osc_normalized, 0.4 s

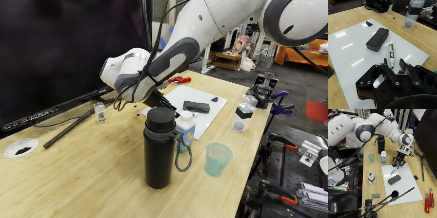R 576 23 39, -52 -59 -62, -75 66 -1, 42. Camera 301 555 448, 44 -70 -55, -83 -56 5

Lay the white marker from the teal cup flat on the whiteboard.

[0.004, 0.002, 0.374, 0.000, 0.004, 0.001, -1.00]
